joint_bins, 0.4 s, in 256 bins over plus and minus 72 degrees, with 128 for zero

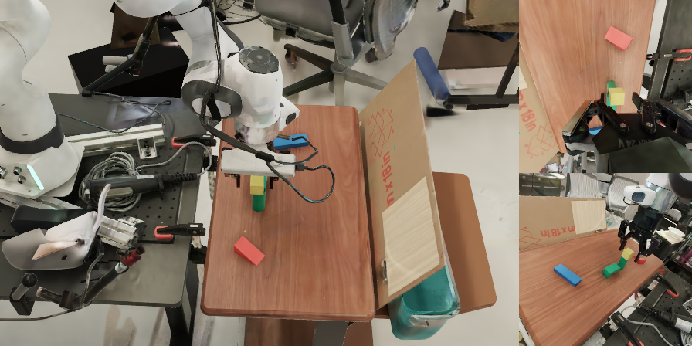R joints -13 15 8 -141 -3 155 -94, 471 -29 81, -3 2 -100, -100 -3 3, 66. Camera 546 -842 1080, -5 64 -76, 100 8 0

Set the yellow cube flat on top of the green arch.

127 128 129 128 127 128 128 74
